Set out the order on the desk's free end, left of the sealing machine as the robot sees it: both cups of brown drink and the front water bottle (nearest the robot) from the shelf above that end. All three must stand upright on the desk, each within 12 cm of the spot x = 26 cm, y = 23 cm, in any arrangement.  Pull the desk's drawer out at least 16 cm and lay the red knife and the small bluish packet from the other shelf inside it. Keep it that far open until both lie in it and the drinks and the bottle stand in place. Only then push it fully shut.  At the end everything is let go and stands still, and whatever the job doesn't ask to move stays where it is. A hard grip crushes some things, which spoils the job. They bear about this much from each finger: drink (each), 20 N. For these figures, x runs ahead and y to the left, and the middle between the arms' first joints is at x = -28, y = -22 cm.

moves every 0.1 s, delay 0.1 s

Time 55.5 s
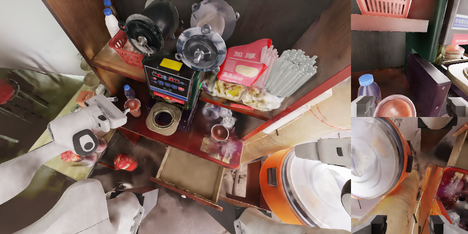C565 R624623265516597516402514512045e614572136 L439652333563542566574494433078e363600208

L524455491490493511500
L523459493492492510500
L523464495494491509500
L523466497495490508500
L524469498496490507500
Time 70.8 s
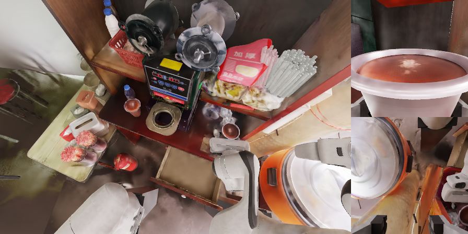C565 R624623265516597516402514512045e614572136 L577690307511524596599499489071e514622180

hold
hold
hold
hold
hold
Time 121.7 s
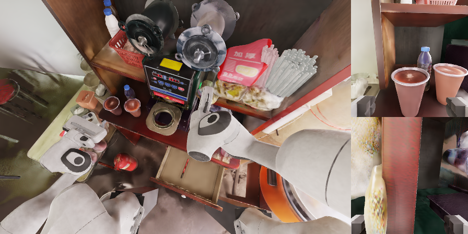C565 R535636330520530593494595470078e583544217 L400673325542524588590499457077e371634177

R500502501
hold
hold
hold
hold
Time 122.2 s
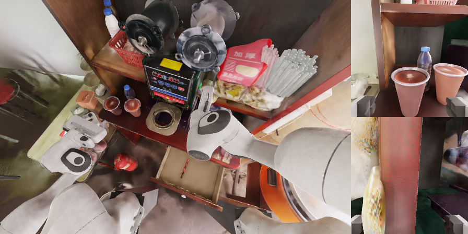C565 R535637331520530593494595471078e582544218 L400673325542524588590499457077e371634177

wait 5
R499501496
R498501494
R498501489
R498501485
R498501483
R499501481
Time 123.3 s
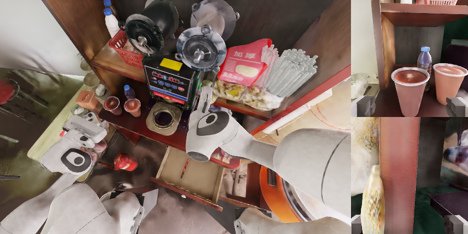C565 R534637330519529594494596471078e582544218 L400673325542524588590499457077e371634177

R501501482
R502501482
R503501485
R503501486
R504501488
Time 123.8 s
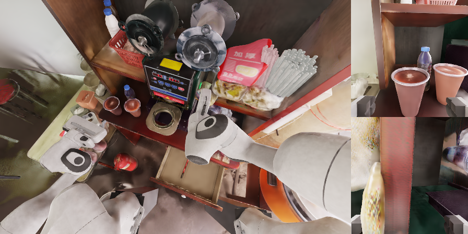C565 R533637328518529594495596471078e582543216 L400673325542524588590499457077e371634177

R504501488
R504495489
R504488489
R502484492503501499500
R499479498507500498500
R497476502511500497500
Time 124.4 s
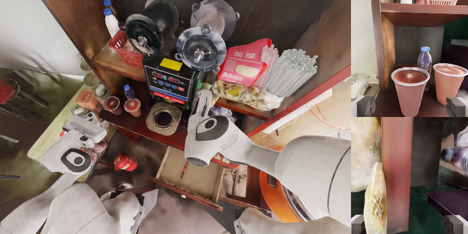C565 R533636326519529594494596472078e583543215 L400673325542524588590499457077e371634177

R495473506514500497500
R496477505511500498500
R497483504507500499500
R498488503505499499500
R499489503504499499500
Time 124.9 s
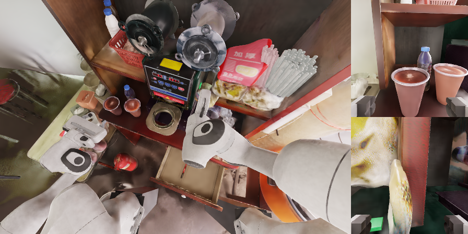C565 R532632327521520596496598481078e582543215 L400673325542524588590499457077e371634177

R499490503503499500500
R499490503503500500500
R499491503
R499492502
R500494502
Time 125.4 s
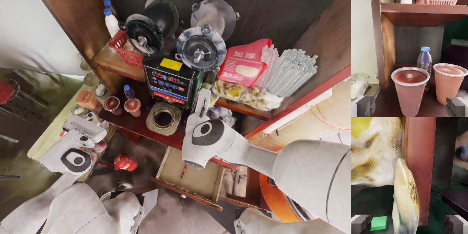C565 R532630327520517596497598483078e582543214 L400673325542524588590499457077e371634177

R501496501
R501497501
hold
hold
hold
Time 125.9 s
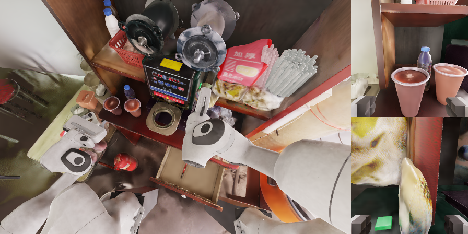C565 R532629328521516597496599484078e583543214 L400673325542524588590499457077e371634177

hold
R500501500499499500495
R500501500499499500495
R500501500499499500495
R500501500499500500495
R500501500499500500495
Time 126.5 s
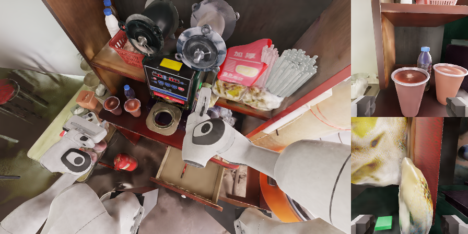C565 R532629328520516597496599484067e583543214 L400673325542524588590499457077e371634177

R500501500500500500495
R500500500500500500495
R500500500500500500495
R500500500500500500495
R500500500500500500495
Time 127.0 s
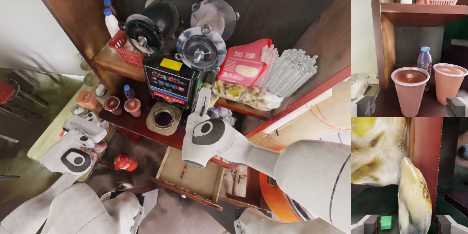C565 R532629328520517597496599484053e583543214 L400673325542524588590499457077e371634177

R500500500500500500495
R500500500500500500495
R500500500500500500495
R500500500500500500495
R500500500500500499495
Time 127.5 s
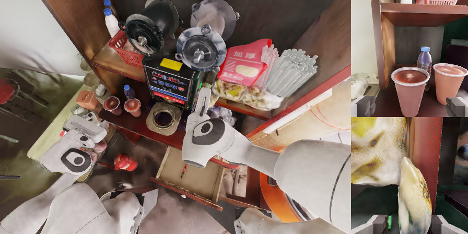C565 R531629328520517597496599484038e583543214 L400673325542524588590499457077e371634177

R500500500500500499495
R500500500500500500495
R500500500500500500495
R500500500500500500495
R500500500500500499495
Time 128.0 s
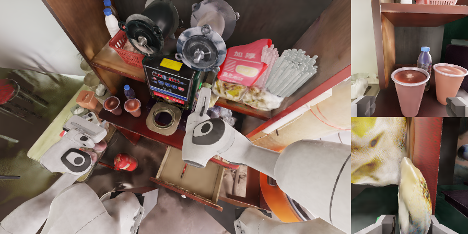C565 R531629328520517597496599484023e583543214 L400673325542524588590499457077e371634177

R500500500500500499495
R501502499499500499495
R501502499499500500495
R501502499500500500495
R501502499500500500495
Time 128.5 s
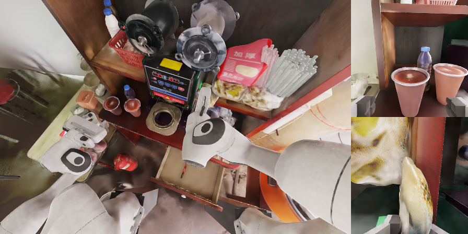C565 R531628328520516597497599484013e583543214 L400673325542524588590499457077e371634177

R501502499500500500495
R499500495500500500508
R498498492
R495497481
R492496471
